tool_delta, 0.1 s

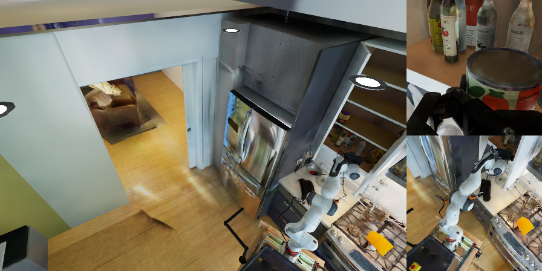R 1398 1370 1292, 50 20 84, 86 0 -51, 76. Camera 2027, 0 65 76, 100 0 0

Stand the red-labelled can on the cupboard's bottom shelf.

R500504506501500500460
